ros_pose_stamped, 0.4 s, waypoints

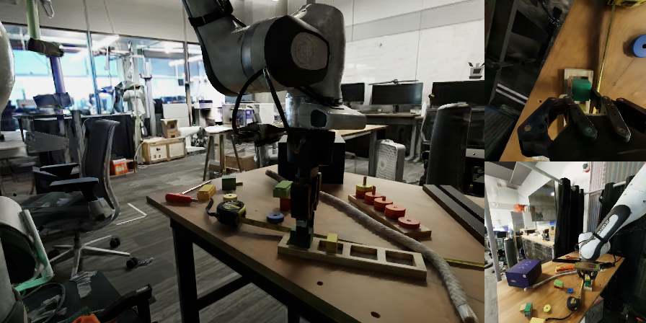R 438 -15 36, -11 0 -99, 89 45 -10, 32. Camera 61 -304 257, 63 75 -21, 76 -65 -3
pose: {position: {x: 0.4379, y: -0.0149, z: 0.0360}, orientation: {x: -0.524, y: -0.850, z: 0.030, w: 0.046}}
gripper: {position: 0.0320}

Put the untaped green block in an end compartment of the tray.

pose: {position: {x: 0.4373, y: -0.0137, z: 0.0344}, orientation: {x: -0.523, y: -0.851, z: 0.028, w: 0.043}}
gripper: {position: 0.0003}
